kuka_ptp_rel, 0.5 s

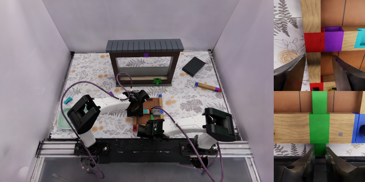R joints 82 90 50 -44 28 81, 86 -54 27, 48 0 -88, 0 -100 0, 18. L joints -53 99 61 -39 -10 -51, 197 51 27, 26 -6 -96, -1 -100 6, 44. Camera -179 23 949, 51 2 -86, 0 -100 -2

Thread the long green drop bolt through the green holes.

R: GRIP(0.0)
L: PTP_REL {A1 -0.23, A2 0.07, A3 0.37, A4 -0.63, A5 -0.01, A6 -0.24}
L: GRIP(47.0)
